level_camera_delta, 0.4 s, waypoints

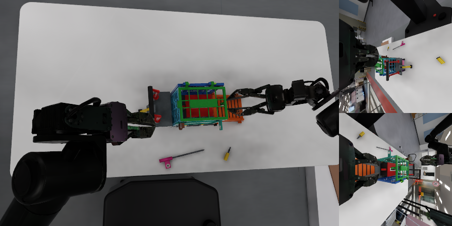R 331 740 156, -88 46 -6, -7 0 100, 25. L 66 604 65, 71 71 5, -7 0 100, 0. Camera 843, 17 97 16, 98 -18 0

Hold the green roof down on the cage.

R502489494502519502501 L536511519498500515540
